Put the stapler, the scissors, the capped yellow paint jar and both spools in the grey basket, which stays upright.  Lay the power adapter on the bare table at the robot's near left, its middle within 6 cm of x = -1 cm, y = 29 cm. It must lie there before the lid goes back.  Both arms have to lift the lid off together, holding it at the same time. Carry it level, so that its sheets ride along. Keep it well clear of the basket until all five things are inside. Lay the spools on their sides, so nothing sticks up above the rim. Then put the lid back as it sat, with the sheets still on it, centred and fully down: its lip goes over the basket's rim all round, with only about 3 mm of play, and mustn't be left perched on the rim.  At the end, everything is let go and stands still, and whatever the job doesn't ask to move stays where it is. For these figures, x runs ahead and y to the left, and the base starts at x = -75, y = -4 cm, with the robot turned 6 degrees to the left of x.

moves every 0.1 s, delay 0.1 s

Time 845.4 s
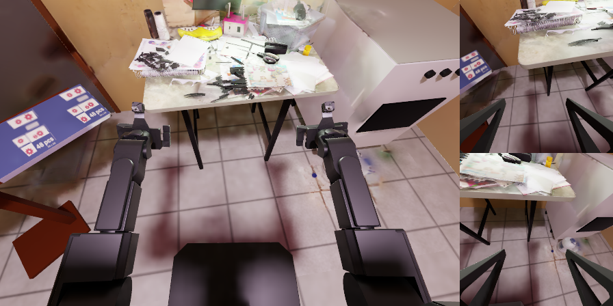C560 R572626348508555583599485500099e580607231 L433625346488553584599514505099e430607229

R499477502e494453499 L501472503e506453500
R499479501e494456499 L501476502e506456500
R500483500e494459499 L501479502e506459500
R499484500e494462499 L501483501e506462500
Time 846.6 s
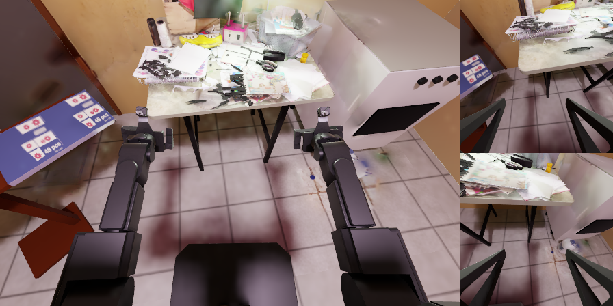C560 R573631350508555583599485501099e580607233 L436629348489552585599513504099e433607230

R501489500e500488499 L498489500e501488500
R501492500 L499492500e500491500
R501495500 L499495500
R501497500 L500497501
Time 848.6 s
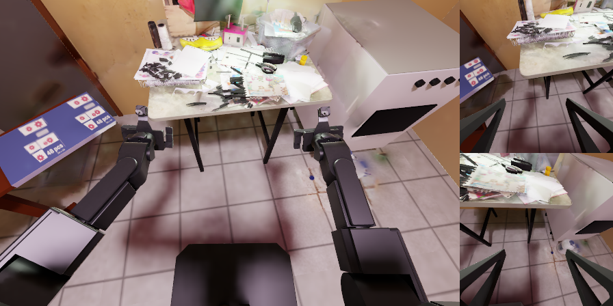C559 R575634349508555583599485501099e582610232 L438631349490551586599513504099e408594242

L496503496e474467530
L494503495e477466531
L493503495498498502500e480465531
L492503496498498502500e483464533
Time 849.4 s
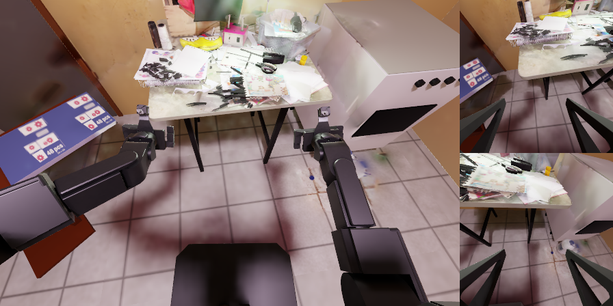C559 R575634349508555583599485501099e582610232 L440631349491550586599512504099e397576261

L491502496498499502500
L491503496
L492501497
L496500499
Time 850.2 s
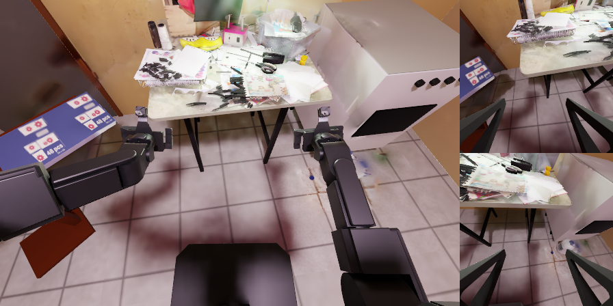C559 R575634349508555583599485501099e582610232 L438631348489552585599514504099e395570266

hold
hold
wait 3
R496497499502497498500 L505494497499501500500
R493495498505494495500 L511490494497502500500
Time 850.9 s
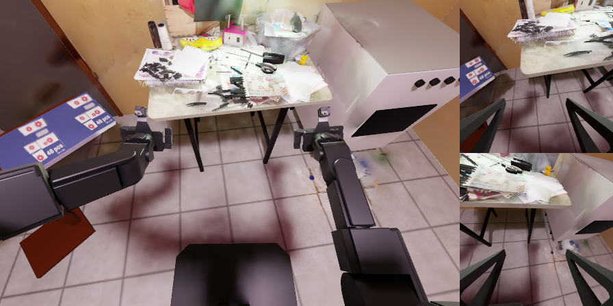C559 R574633350507553584599484501099e583610231 L437631347489553584599514505099e395569267

R486490495508489492493 L525479489495504499494
R482489491510484488493 L536471486492506499494
R479487489512483486490 L548463483492508497492
R477485489512482486494 L551459482493508497495
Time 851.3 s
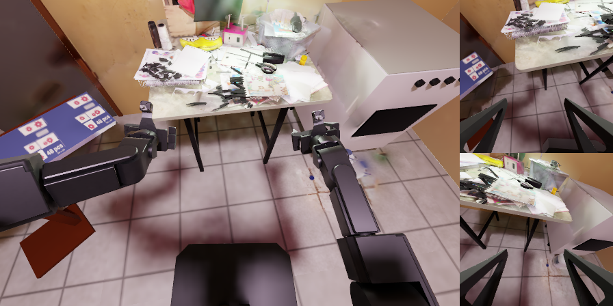C559 R569628348498538593593468515089e588608229 L447623342492563577599514500091e395564272

R474484489511482486490 L554459477491510497491
R475484489512482486493 L557458475490513496494
R475484489512482487490 L556455473490516496491
R476486488512482487494 L549456471489518497494
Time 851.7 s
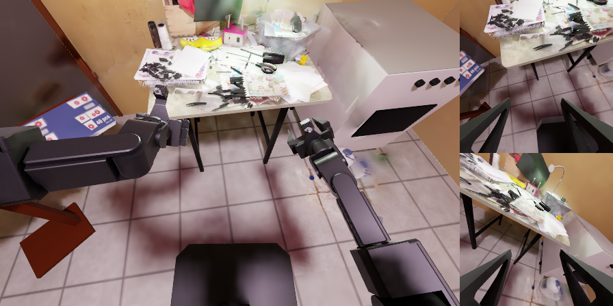C559 R559621345480522596579446529076e596605227 L464608332502576565598510485080e398553282

R477486489512481487491 L542460473490517497492
R478488489512482486494 L537463476490515497495
R479487490512482487491 L531472480492512498494
R479487491512482488494 L526476486496509498500
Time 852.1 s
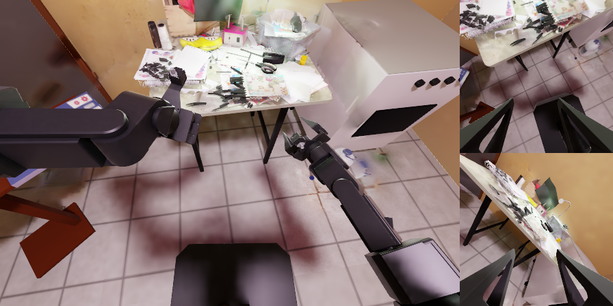C559 R550617340458511590558427535065e604601229 L477594323515584551594504466071e400543289

R481485493514482487491 L519486489496506499500
R483484496514482488494 L515489494498504499500
R484487495513482487491 L510494498
R486489495513482487494 L508496499
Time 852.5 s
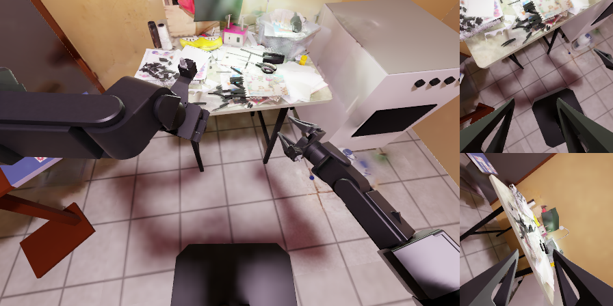C559 R542610337436502577534411530053e610597234 L481591320518586547592502461069e402539292

R487492495512482488491 L506498499
R488493497512483488494 L506498499
R487492496513483488491 L506498499
R487492496513483488494 L506498499
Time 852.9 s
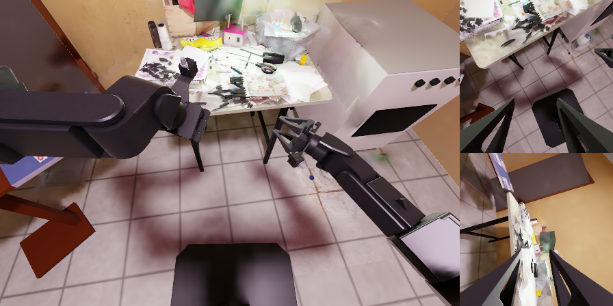C559 R535606334418500557511402516042e615592241 L481591320518586547592502461069e403539292

R489494497510486489493 L505498499
R492495498508489491500 L502499499
R494496498506493494500 Le499504498
R497498500503496496500
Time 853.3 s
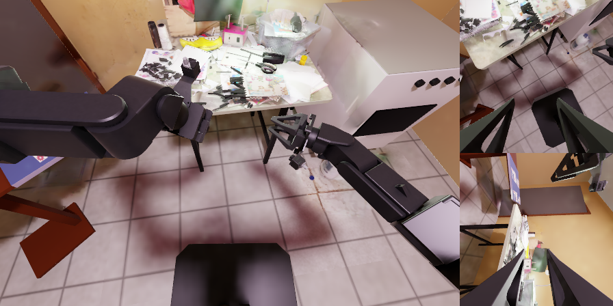C559 R531603332410504543498400504035e617589247 L482590320518587546592502460069e403540292

R499500500501498497500
L500503498
L500502498
hold
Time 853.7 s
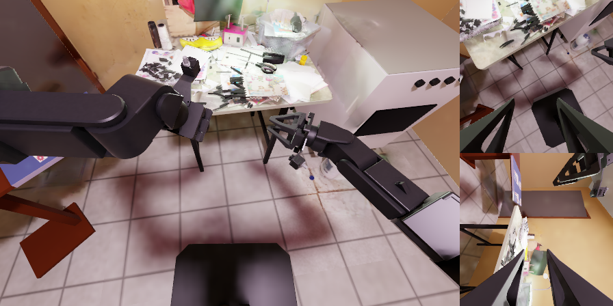C559 R530603332409504542496400502035e617588248 L482590320519586547592501461069e403540292

hold
hold
hold
B505500498
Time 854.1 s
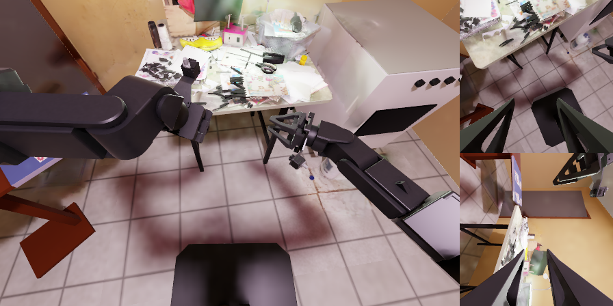C559 R530603332409505542496400502035e617588249 L482590320519587546592501461069e403540292

B510499496
B515499495
B519499494
B521499494
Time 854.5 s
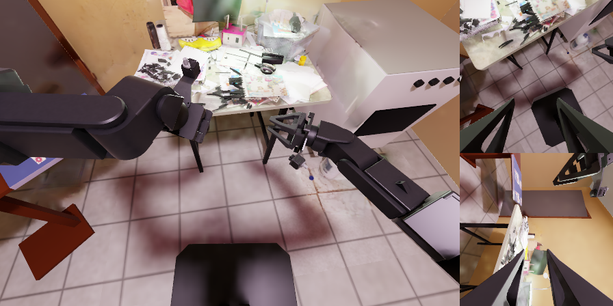C559 R531603332409505542495400502035e617588249 L482591320519587546592501461069e403541293

B521499493
B521499493
B521499493
B521499493
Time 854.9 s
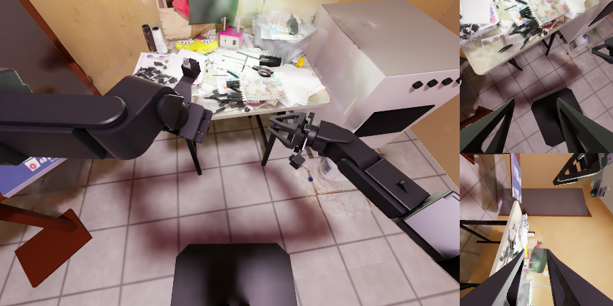C560 R531600334409505542495400502035e617584250 L482587322519587546592501460069e403537294

B521498493
B521498493
B521498494
B521499493
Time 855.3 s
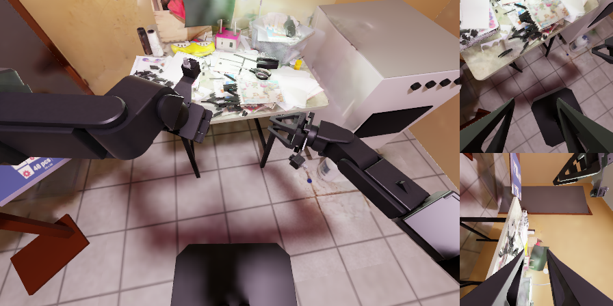C559 R529596338410505542495400502035e614581254 L480584326519587546592501460069e401534299

B521499493
B521499493
B521499493
B521498494
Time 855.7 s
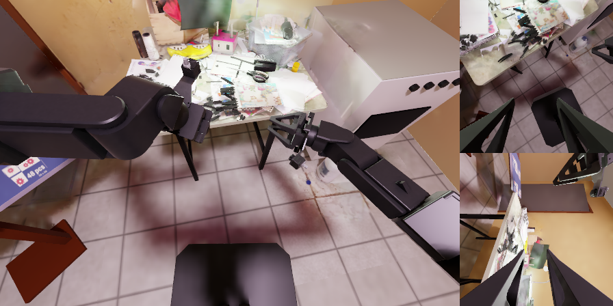C560 R528598331409505542495400502035e614583247 L480585319519587546592501460069e401535292

B520498494
B520498493
B520499493
B521499493
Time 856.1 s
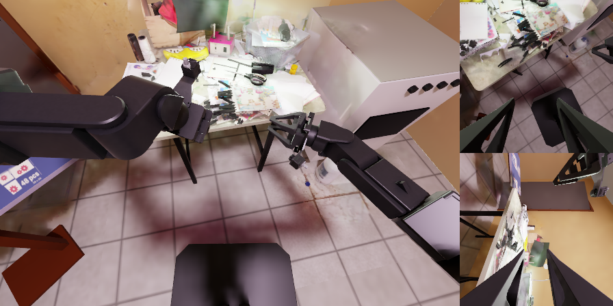C559 R527601336409505542495400502035e614586253 L479589324519587546592501461069e400539297

B521499493
B521499493
B521499493
B521498493
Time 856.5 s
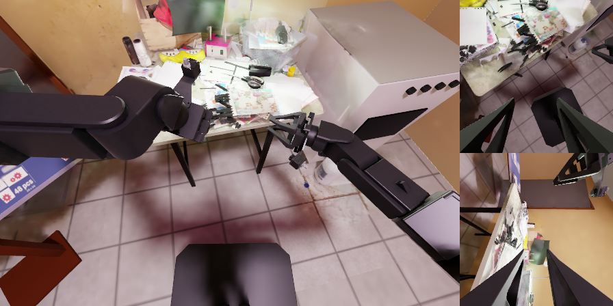C560 R525599332410505542495400502035e610584248 L476586320519587546592501460069e397537293

B521498493
B521498494
B521499494
B521499493
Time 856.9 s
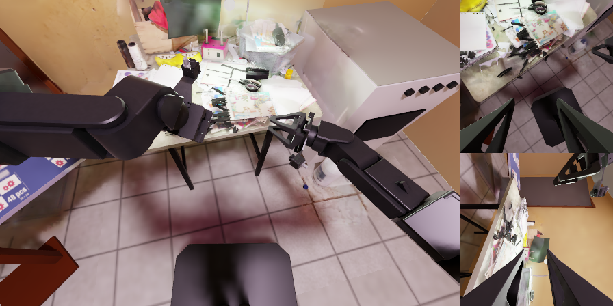C560 R528601334409505541495400502035e616585251 L480588321518587546592501461069e402538293

B521499493
B521499493
B521499493
B521499493
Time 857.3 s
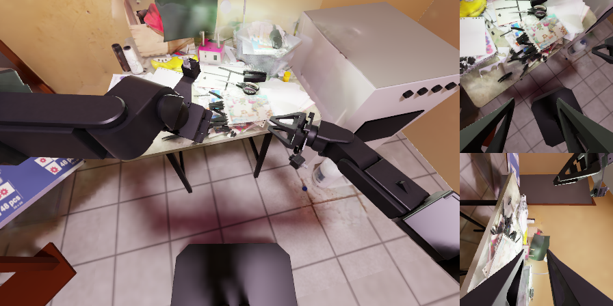C560 R528600333409505542495400502035e615585250 L480588321519587546592501461069e401538293

B521498493
B521498493
B521498493
B521499493
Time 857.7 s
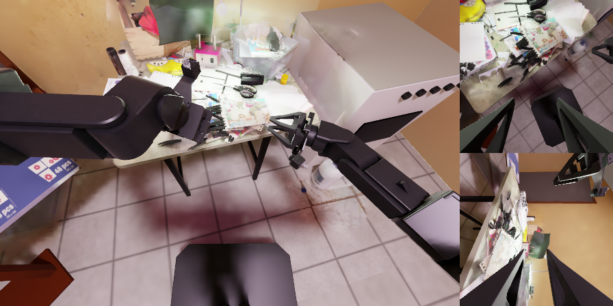C560 R528599336409505542495400502035e614584252 L479587324519587546592501460069e400537297

B521499494
B521499494
B520499493
B521499493
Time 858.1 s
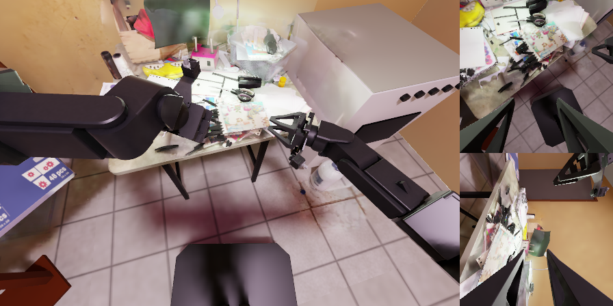C559 R530598334409505541495400502035e617583251 L482586322519587546592501461069e403536294

B521499493
B521499493
B521498493
B521498494
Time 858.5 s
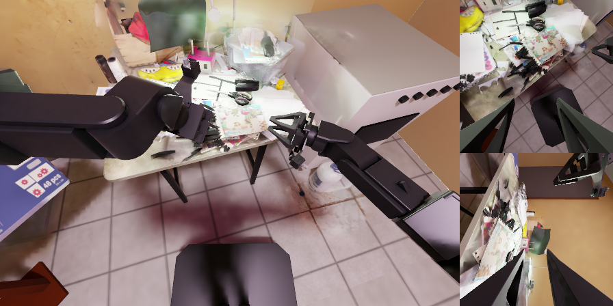C560 R524598331409505542495400502035e610583248 L475585319519587546592501461069e396536292

B521498494
B521499493
B521499493
B521499493
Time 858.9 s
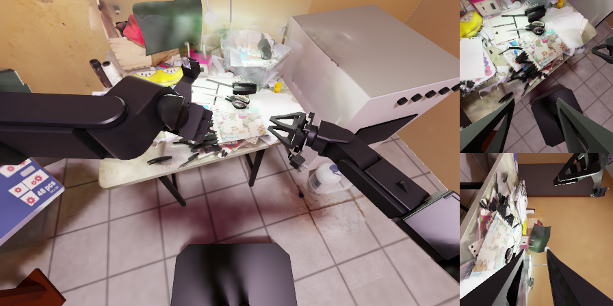C560 R530598335409505541495400502035e617583252 L482586323519587546592501461069e403536295

B521499493
B521499494
B521499493
B521499493
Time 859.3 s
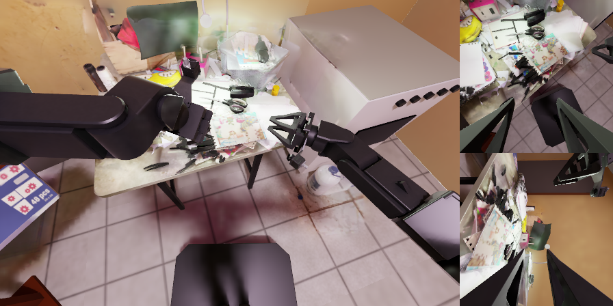C559 R523599337409505542495400502035e609584254 L475587325519587546592501460069e396537298

B521499493
B521499493
B521499494
B520498494
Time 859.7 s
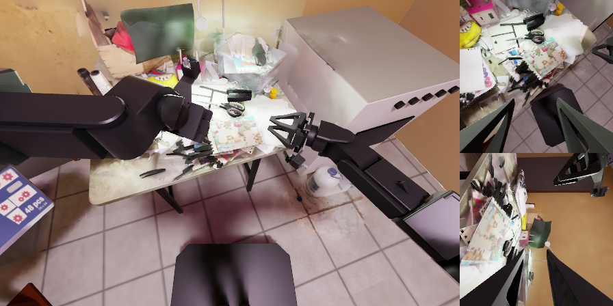C560 R532597331409505542495400502035e618582248 L483584319519587546592501460069e404534292

B521498493
B521498493
B521499493
B521499493
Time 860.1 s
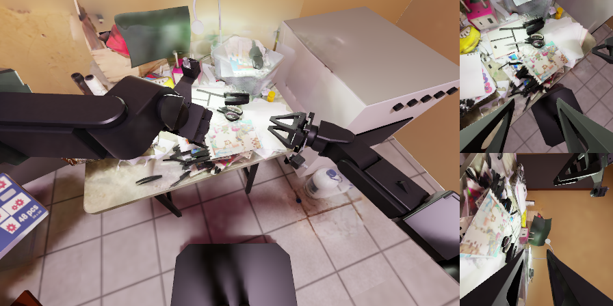C560 R529603330409505542495400502035e615588246 L480591317519587546592501460069e401541290

B521499493
B521499493
B521499493
B521499493
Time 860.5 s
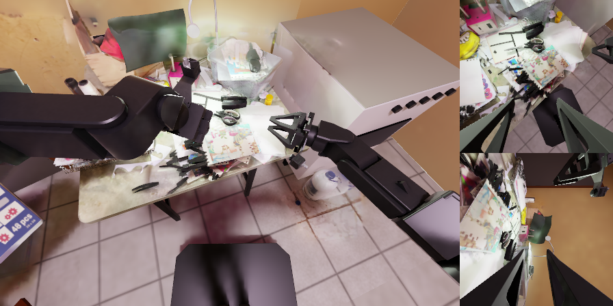C560 R526600335409505541495400502035e613585252 L478587322519587546592501461069e399537295

B521499493
B521499494
B521499494
B521499493
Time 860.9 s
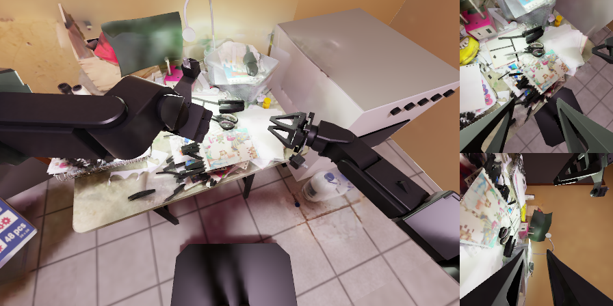C560 R529601333409505541495400502035e616586250 L481589321519587546592501461069e402539293

B521499493
B521499493
B521499493
B521499493
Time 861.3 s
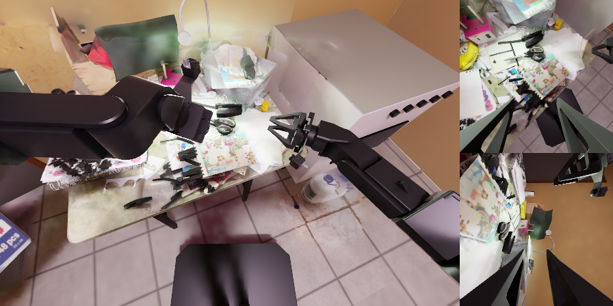C559 R530599334409505542495400502035e617584251 L482587322519587546592501460069e403537295

B521499493
B521499493
B520499494
B520499494
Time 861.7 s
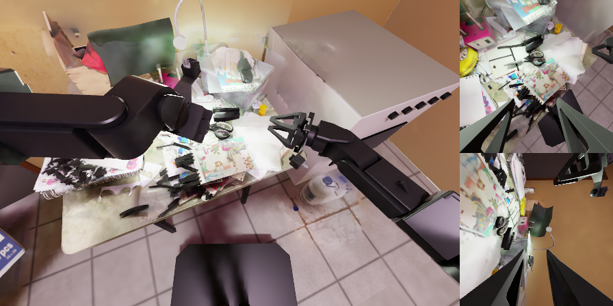C560 R529599331409505542495400502035e615584247 L481586319519587546592501460069e402537292

B521499493
B521499493
B521499493
B521498493
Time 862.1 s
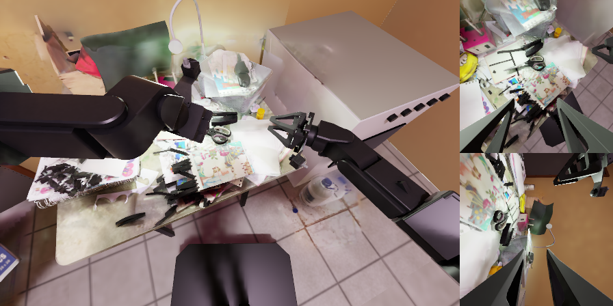C559 R528601338410505543495400502035e613586254 L479589327519587546591501459069e400539300

B521498493
B521499493
B521499493
B521499494
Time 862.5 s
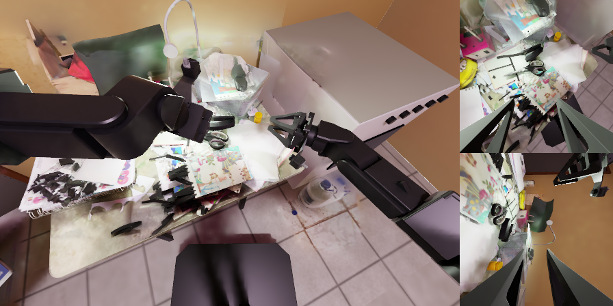C560 R529597336409505542495400502035e615582252 L480585324519587546592501460069e401535296

B521499494
B521499493
B521499493
B521499493
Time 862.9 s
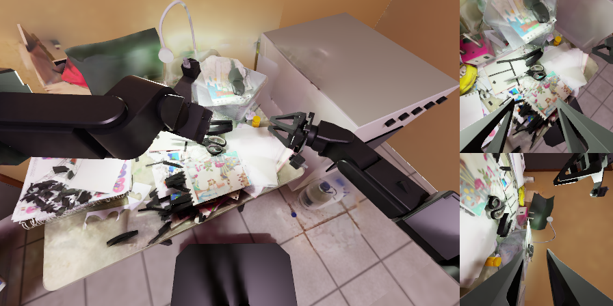C560 R529598335410505542495400502035e615583251 L481585323519587546592501460069e402535296

B521499493
B521499494
B521499494
B521499493
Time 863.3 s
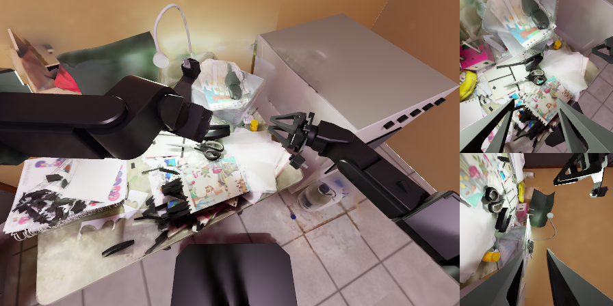C560 R529603334410505542495400502035e615588250 L481591322519587546592501460069e401541295

B521499493
B521499493
B521499493
B521499493
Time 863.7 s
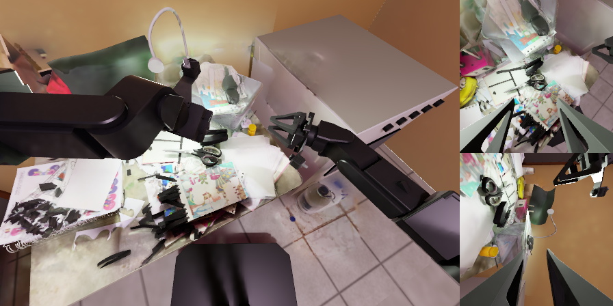C560 R527600332410505542495400502035e613584248 L479587320519587546592501460069e400537293

B521499493
B521499493
B521499494
B521499494
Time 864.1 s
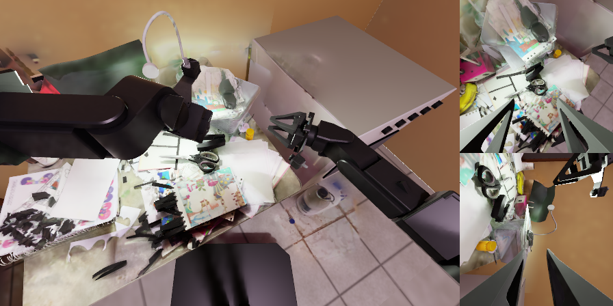C560 R527601335409505542495400502035e613586251 L479589323519587546592501460069e400539296

B521499493
B521499493
B521499493
B521499493
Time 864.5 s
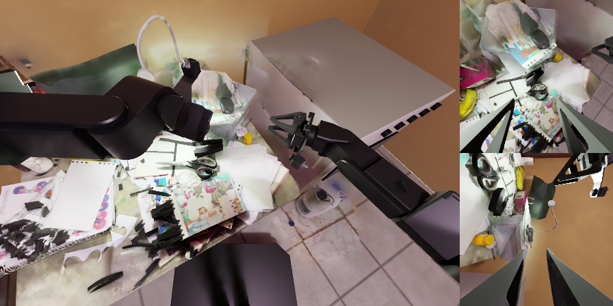C560 R528602336409505542495400502035e615586253 L480589324519587546592501461069e401539297

B521499493
B521499493
B521499493
B521499493
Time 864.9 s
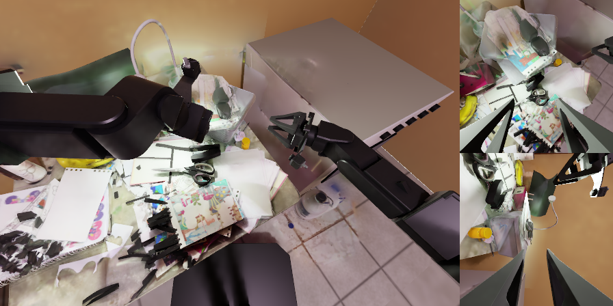C560 R527602331410505543495400502035e612587246 L479590319520587546591501459069e399540293

B521499494
B521499494
B521499493
B521499493
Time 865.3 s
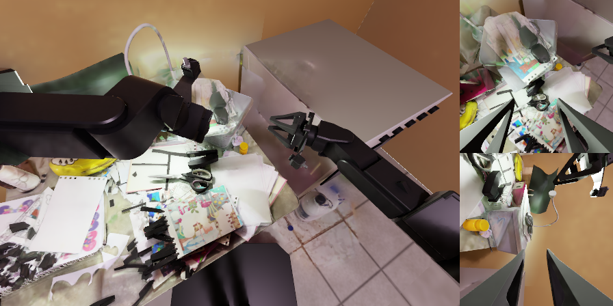C559 R527599341409505541495400502035e614584258 L479587329519587546592501461069e400537301

B521499493
B521499493
B521499493
B521499493
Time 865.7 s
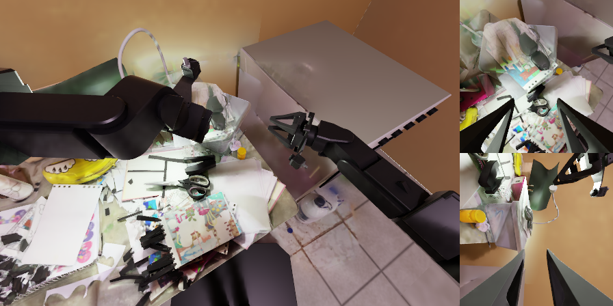C560 R528601334409505542495400502035e614585250 L479588322519587546592501460069e400538294

B521499493
B521499493
B521499493
B521499494
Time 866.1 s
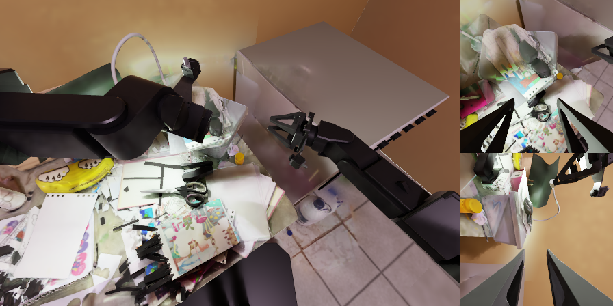C560 R529601333409505542495400502035e616585250 L481588321519587546592501461069e402538293

B521499494
B521500493
B521500493
B521500493
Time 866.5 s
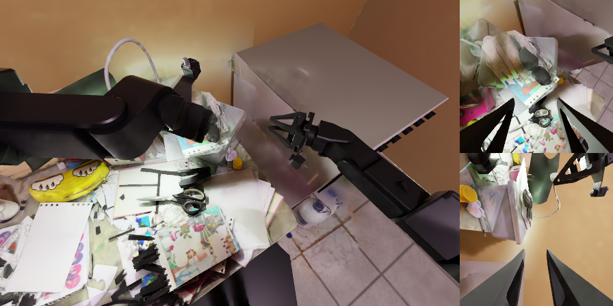C559 R530602330409505542495400502035e616587246 L482589318519587546592501460069e402540291

B516499495
B511499497
B506499499
hold
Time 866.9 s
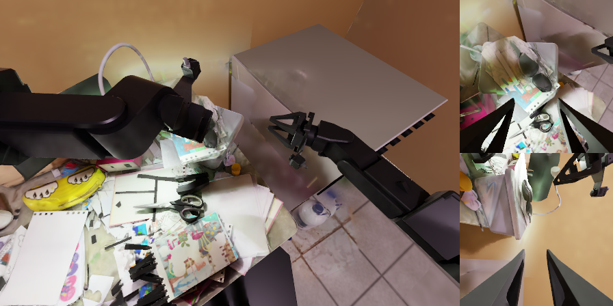C560 R529604332409505542495400502035e616589248 L481592319519587546592501460069e402542292

hold
hold
L503504502498498501500
L505509504496496501500
L512520507491492503500
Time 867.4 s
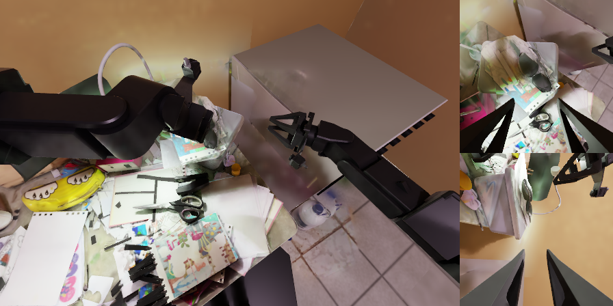C560 R529604331409505542495400502035e615589248 L482592319518587545592501461069e404543293

L512530510487487504500
L514536513490490503500
L508540512492492503500
L500535511495494502500
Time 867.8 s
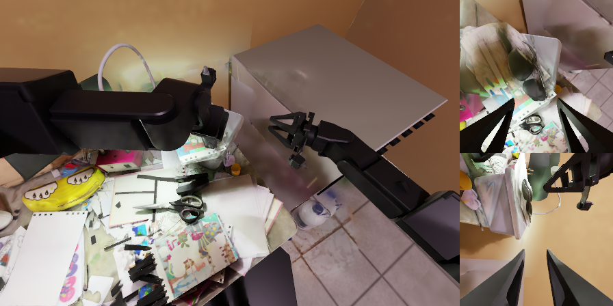C560 R529604331409505542495400502035e616589248 L488605323510593535596500473069e414549298

L499528511498496501500
L498519506499497501500
L499515504
L500508501499499500492
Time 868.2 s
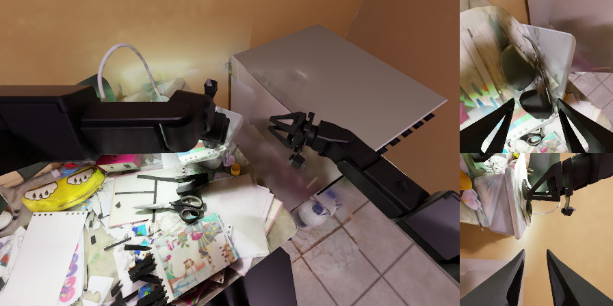C560 R529604331409505542495400502035e615589248 L488612326508594534597501476069e416554297

L499506500498499500492
L499504500499499500485
L498503500499499500485
L498503499499499500485
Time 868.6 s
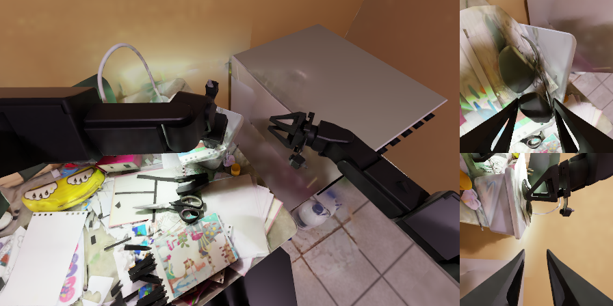C560 R529604331409505542495400502035e615589248 L488612326508594534597501475053e416554297

L498503499499499500485
L498504499499499500492
L497503499499499501492
L497503499499500501492
